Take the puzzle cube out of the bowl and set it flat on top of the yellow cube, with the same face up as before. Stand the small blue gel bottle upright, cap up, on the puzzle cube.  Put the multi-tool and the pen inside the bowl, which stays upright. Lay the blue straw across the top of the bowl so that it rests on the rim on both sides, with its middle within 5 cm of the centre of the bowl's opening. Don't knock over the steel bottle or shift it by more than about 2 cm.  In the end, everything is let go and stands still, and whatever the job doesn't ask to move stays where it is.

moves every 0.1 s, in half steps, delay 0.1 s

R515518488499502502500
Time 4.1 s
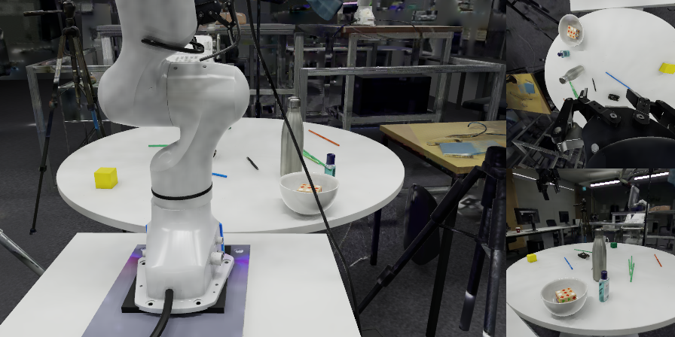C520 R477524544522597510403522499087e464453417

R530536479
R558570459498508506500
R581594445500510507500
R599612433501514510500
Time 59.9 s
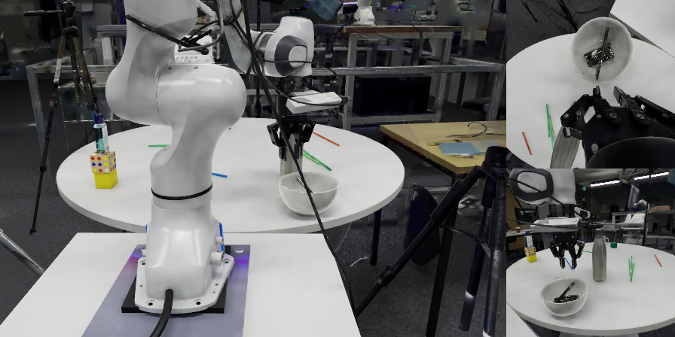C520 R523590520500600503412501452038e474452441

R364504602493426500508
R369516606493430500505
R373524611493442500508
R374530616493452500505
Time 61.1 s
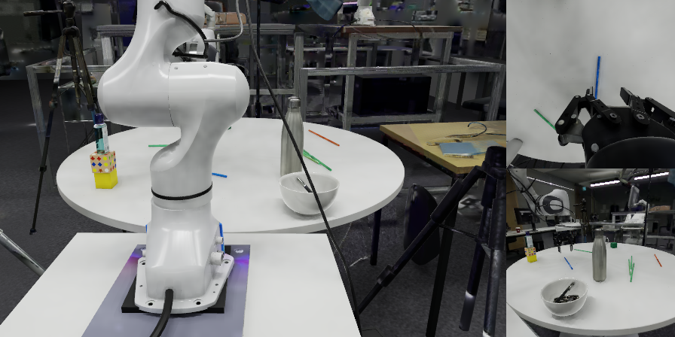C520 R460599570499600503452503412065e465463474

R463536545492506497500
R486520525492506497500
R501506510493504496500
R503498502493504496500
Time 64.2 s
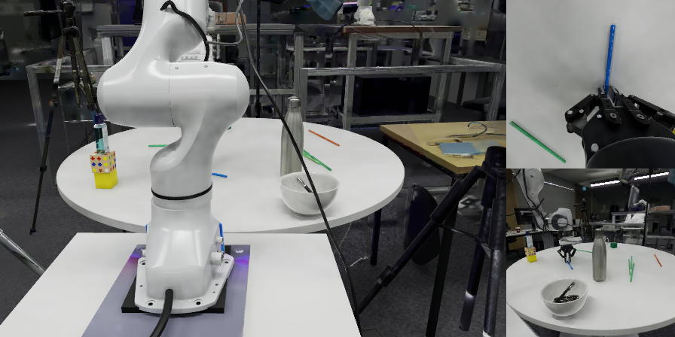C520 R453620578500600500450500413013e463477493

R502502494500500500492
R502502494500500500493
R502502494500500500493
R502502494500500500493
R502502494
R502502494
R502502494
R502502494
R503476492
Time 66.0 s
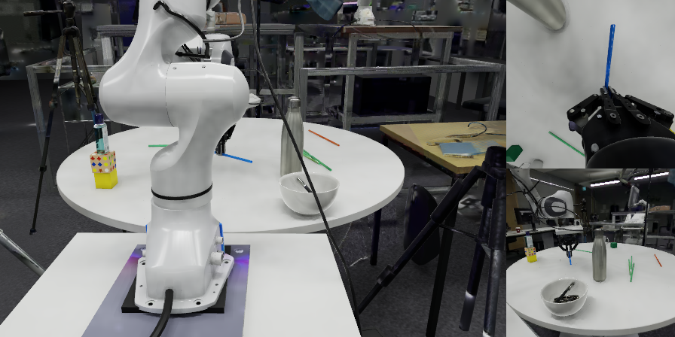C520 R479601560502600501434502425007e469461471

R613442352497528505493
R612446354498522506493
R613452356498512506493
R613456359498504506493
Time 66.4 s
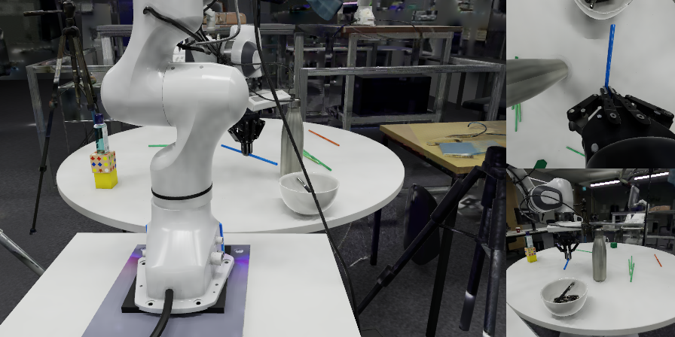C520 R499595541502600500423502437007e472455455

R615464360
R616470363
R611482370
R606490378499496504493
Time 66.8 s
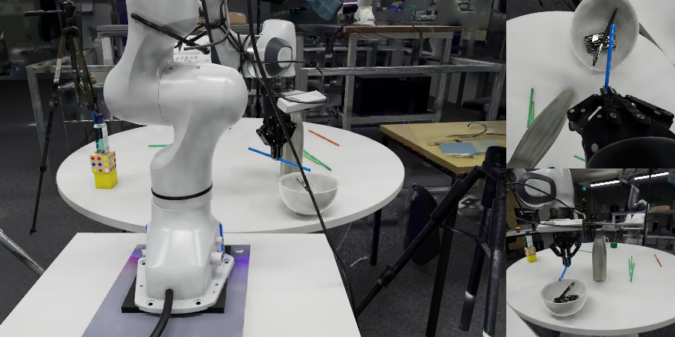C520 R519592521502600500421501439007e474453443

R588502398499496504493
R573512417501494503493
R546520449501494503493
R527526473502494501493
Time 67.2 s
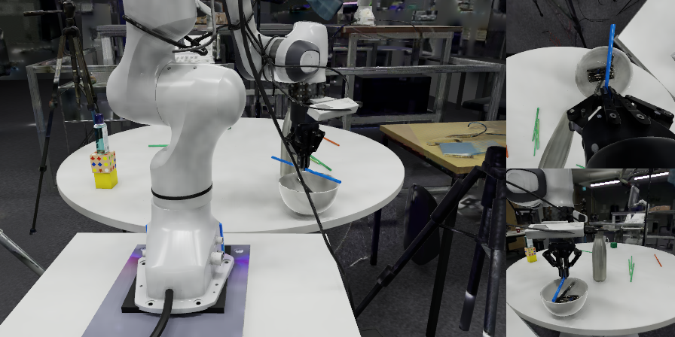C520 R534594505500600499420500439007e476452439

R514520490
R507512500
R505504503
R507498504
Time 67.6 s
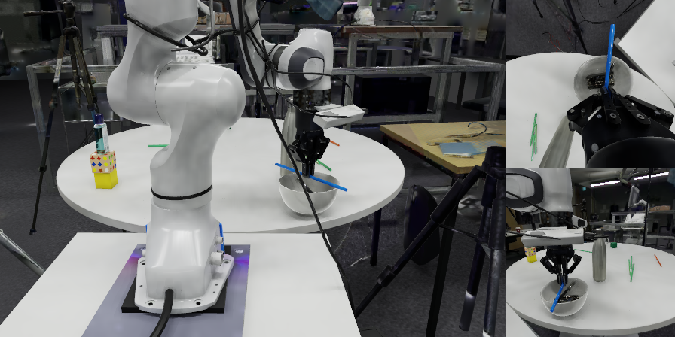C520 R536597502501600499421500439007e477453440

R506496506
R506496506
R504496505
R503496507
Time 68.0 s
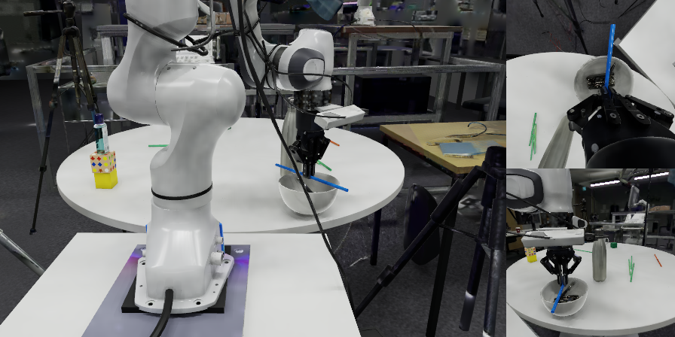C520 R536597502501600499422500438007e477453441

R501496506
R500496507
R499498504
hold
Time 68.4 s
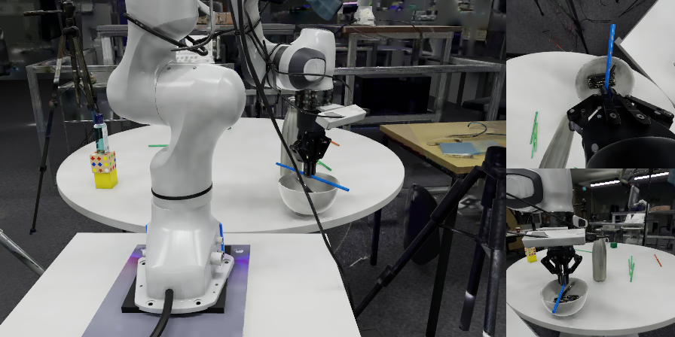C520 R536597502500600500422500437007e477453441

hold
hold
hold
R502510501
R503522502
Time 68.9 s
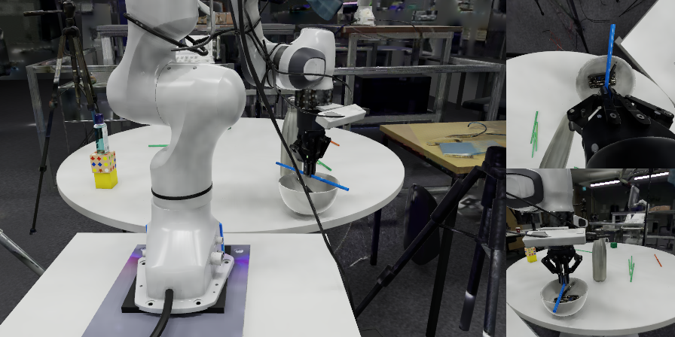C520 R536597502500600501422500437007e477453441

R503520502
R505518503
R507510504499500497529
R507506504501500498529
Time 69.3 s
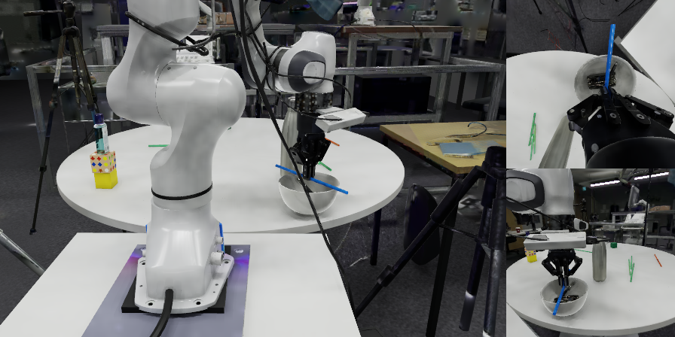C520 R536599502499600500422499438007e478453443

R505502503501500498528
R503502502501500498519
R503476502501500498511
R502448501
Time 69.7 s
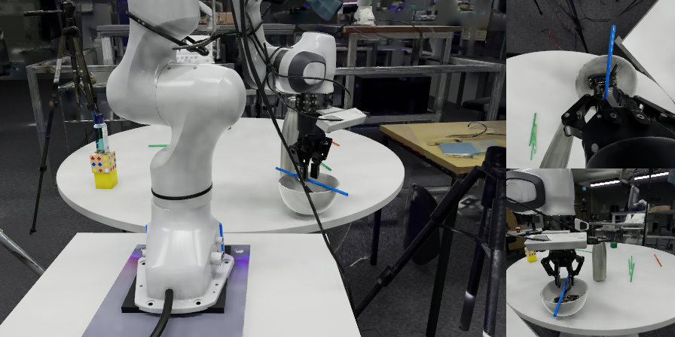C520 R537599503499600500422500438035e478453443

R500402500500500500537
R495362492497500501537
R493356488497502501540
R495364482498504499539
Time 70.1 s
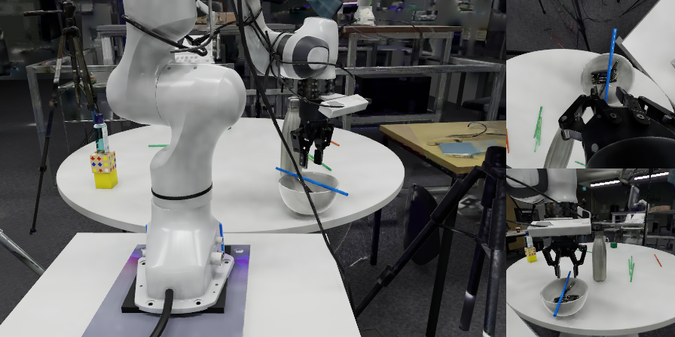C520 R538589505499600501423500436052e475452436

R494410477497504498531
R492450476495504497522
R492478476492504497514
R494492477492504497505
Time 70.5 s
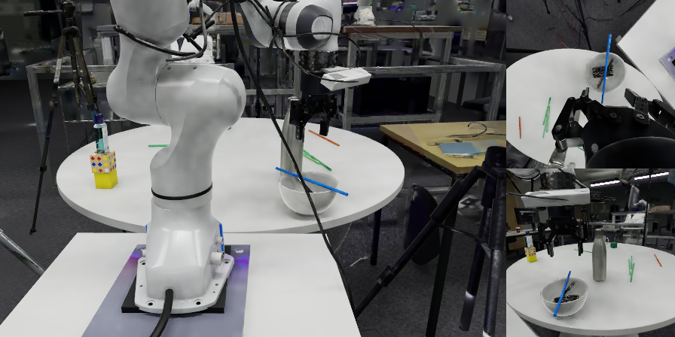C520 R538575506499600504423502436085e470452425

R494496477491504499500
R495496478492504497500
R495494482494502498500
R496494488
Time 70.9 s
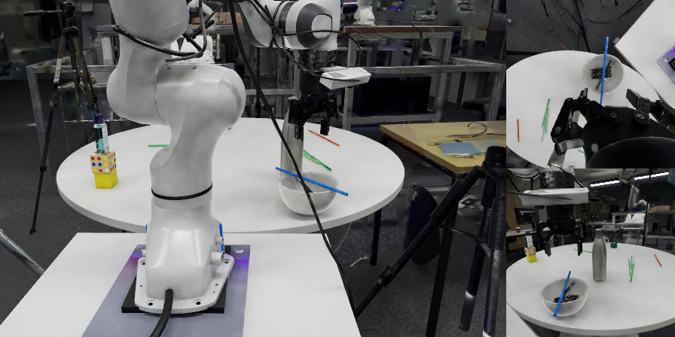C520 R537575504499600501422500437087e470452425

R495494492
R498496496
hold
hold
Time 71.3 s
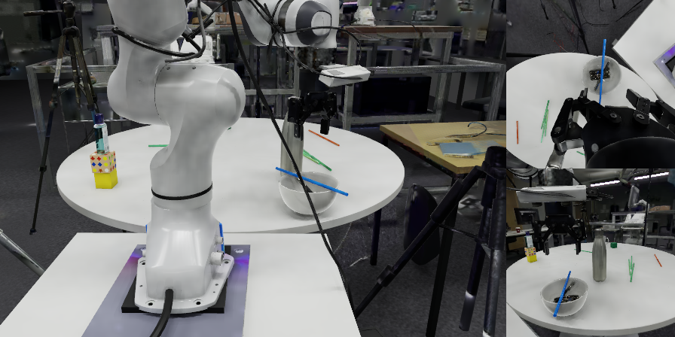C520 R537574503500600500422500437087e469452424

hold
hold
hold
hold
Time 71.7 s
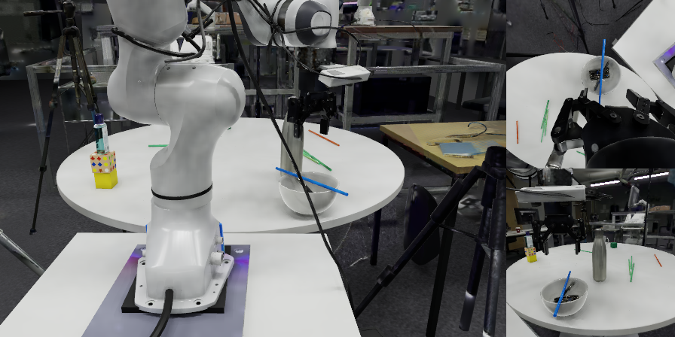C520 R537574503500600500422500437087e469452423

hold
hold
hold
hold
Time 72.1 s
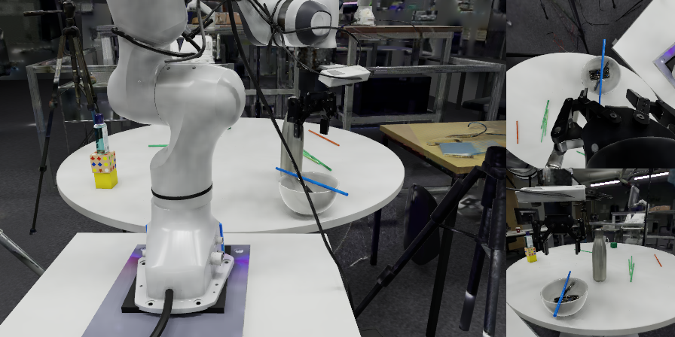C520 R537574503500600500422500437087e469452423

hold
hold
hold
hold
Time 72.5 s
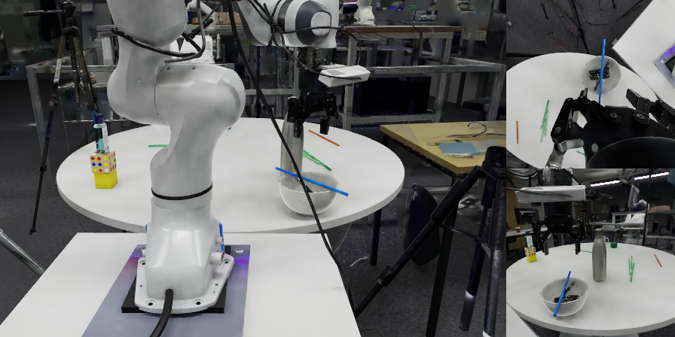C520 R537574503500600500422500437087e469452423

done
